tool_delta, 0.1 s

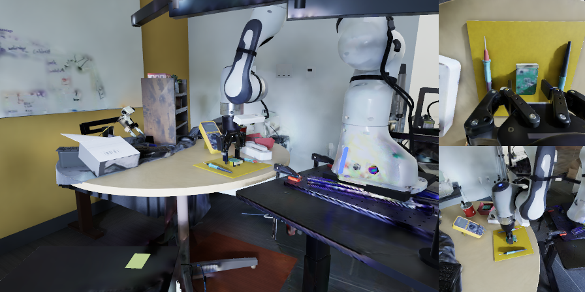R 45 274 1038, -1 100 0, -73 0 -68, 62. Camera 304, 0 21 98, 100 1 0

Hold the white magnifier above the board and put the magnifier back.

R499481459500501505492
